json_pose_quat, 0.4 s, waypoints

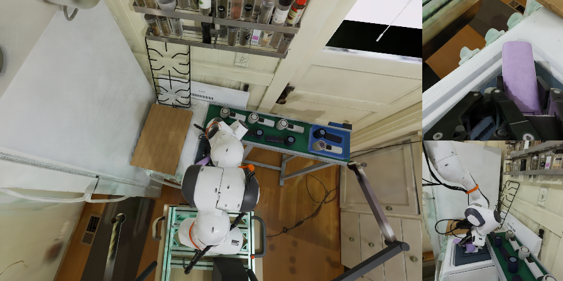R 354 57 58, -44 56 -70, 79 61 0, 40. Camera 132 -7 1152, 31 3 -95, 6 -100 -1
{"arm": {"position": [0.354, 0.057, 0.058], "rotation": [0.347, -0.407, -0.828, -0.168], "gripper": 0.040}}

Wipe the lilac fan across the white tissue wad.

{"arm": {"position": [0.402, 0.045, 0.056], "rotation": [0.365, -0.405, -0.819, -0.180], "gripper": 0.000}}
